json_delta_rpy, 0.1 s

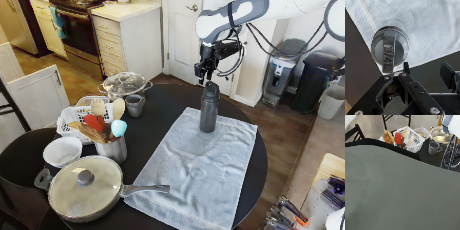R 662 -191 316, 3 3 -100, 10 99 3, 50. Camera 209 552 834, 50 -58 -64, -76 -65 -1

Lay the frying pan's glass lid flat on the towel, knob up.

{"arm": {"position": {"x": 0.8, "y": 12.7, "z": -1.7}, "rotation": {"roll": -0.1, "pitch": -0.4, "yaw": 0.9}, "grip": 0.57}}
